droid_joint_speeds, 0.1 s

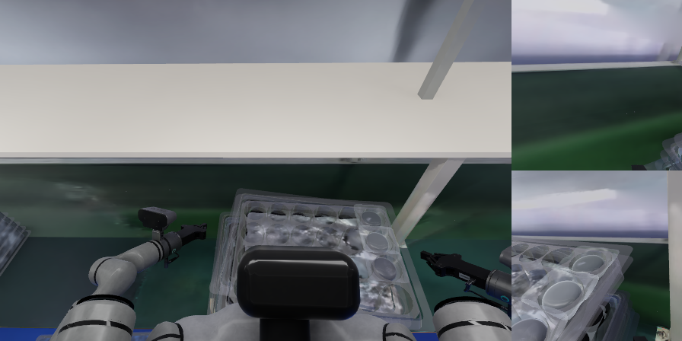R joints -17 94 -29 -91 -86 -108 125, 241 -400 210, 69 45 -57, 43 -89 -18, 0. L joints 11 -93 98 116 122 44 -174, 375 211 127, 70 -41 -59, -36 -91 20, 0. Camera -51 31 838, 69 1 -72, 1 -100 -1

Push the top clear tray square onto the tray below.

[0.05, -0.08, -0.03, 0.09, 0.02, -0.05, 0.04, 1.00, 0.03, 0.15, 0.00, -0.02, -0.39, -0.10, 0.22, 1.00]
